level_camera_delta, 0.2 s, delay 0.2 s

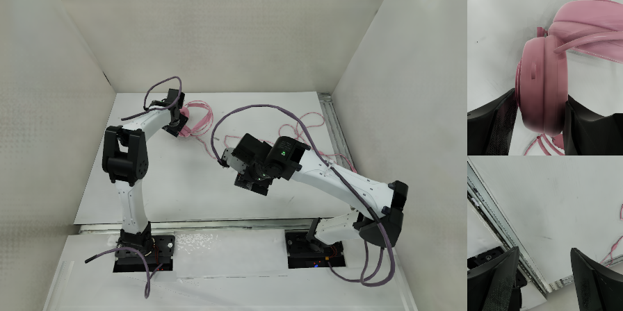R 89 643 292, -19 93 30, 31 -23 92, 59. L -244 785 607, -28 84 46, 47 -29 83, 45. Camera 857, 0 86 51, 100 0 0

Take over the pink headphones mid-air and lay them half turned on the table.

R500500500500500500501 L479502506503493509456
